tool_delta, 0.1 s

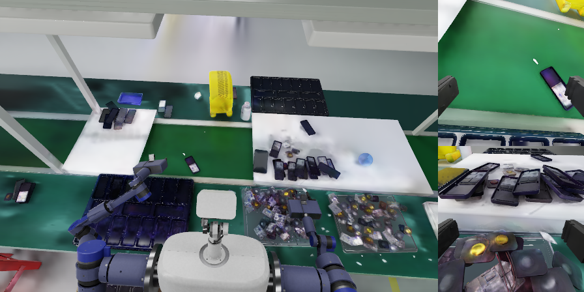R 446 1200 507, 6 35 94, 100 -2 -5, 82. L -326 1133 672, 12 63 76, 98 -20 1, 82. Camera 1308, 1 83 56, 100 -1 0

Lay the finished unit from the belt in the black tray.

R501498499 L469537547504483491500
